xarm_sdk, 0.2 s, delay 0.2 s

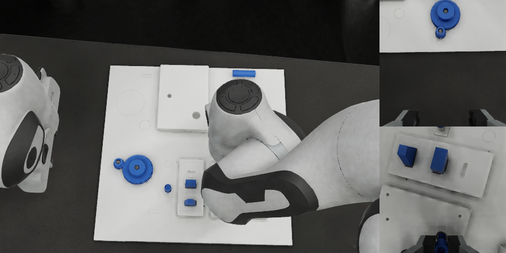R 462 -80 38, -10 -3 -99, 95 28 -10, 11. L 466 261 118, -1 0 -100, -100 -2 1, 48. Camera 147 -15 1021, 38 2 -92, 5 -100 0
right.set_servo_cartesian([461.6, -79.9, 37.8, -174.1, 0.0, 106.5])
right.set_gripper_position(124)
left.set_servo_cartesian([466.2, 260.8, 117.6, 179.7, -0.1, -89.1])
left.set_gripper_position(520)

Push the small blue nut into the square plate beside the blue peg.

right.set_servo_cartesian([457.6, -81.6, 30.8, -180.6, -1.1, 106.6])
right.set_gripper_position(0)
left.set_servo_cartesian([466.4, 260.9, 117.4, 179.7, -0.1, -89.1])
left.set_gripper_position(542)
